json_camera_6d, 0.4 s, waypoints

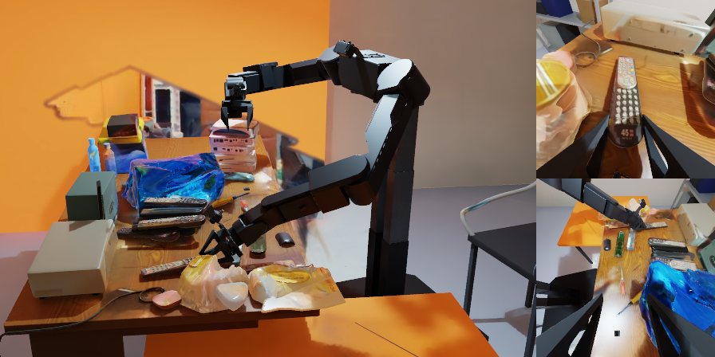R -101 -173 2070, 8 87 -49, -99 4 -10, 62. L -172 218 1697, -82 57 -5, -34 -40 85, 47. Camera 816, 0 -94 -34
{"right": {"position": [-0.101, -0.173, 2.070], "rotation": [0.064, -0.496, -0.866, -0.994, 0.042, -0.097], "gripper": 0.062}, "left": {"position": [-0.172, 0.218, 1.697], "rotation": [-0.464, -0.716, -0.522, -0.337, -0.402, 0.851], "gripper": 0.047}}

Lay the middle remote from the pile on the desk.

{"right": {"position": [-0.101, -0.173, 2.070], "rotation": [0.070, -0.486, -0.871, -0.994, 0.036, -0.100], "gripper": 0.064}, "left": {"position": [-0.177, 0.218, 1.697], "rotation": [-0.458, -0.719, -0.522, -0.336, -0.403, 0.851], "gripper": 0.025}}
